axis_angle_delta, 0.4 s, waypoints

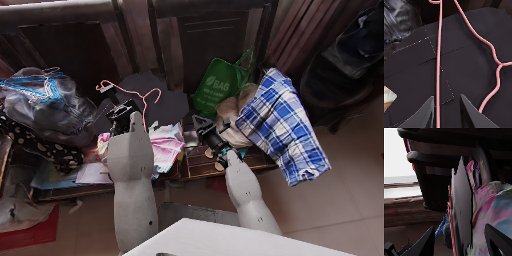R 492 105 326, 70 70 -12, -9 -8 -99, 54. L 456 377 394, 49 46 -75, 70 -71 2, 28. Base. Head 8 66. Camera 151 70 1023, 40 6 -91, 15 -99 0

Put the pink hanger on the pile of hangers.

right position: 0.0 0.0 -0.9; gripper: 5.3
left position: 0.0 0.0 -0.9; rotation: 0.44 -0.19 0.88 0.1
base: 0.0 0.0 0.0
